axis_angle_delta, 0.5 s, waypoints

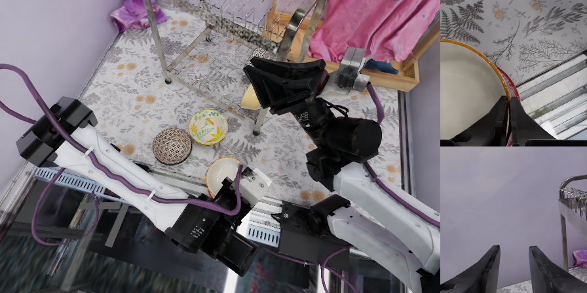R 170 -47 386, 30 76 58, 95 -28 -13, 24. L 14 -86 131, 80 -37 -47, -45 -89 -6, 3. Camera -135 -64 705, 39 11 -91, 26 -96 0

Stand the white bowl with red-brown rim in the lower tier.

right rotation: -0.17 0.96 -0.23 0.1; gripper: 2.4
left position: 5.3 1.8 6.1; rotation: -0.79 0.61 -0.08 28.0; gripper: 0.0
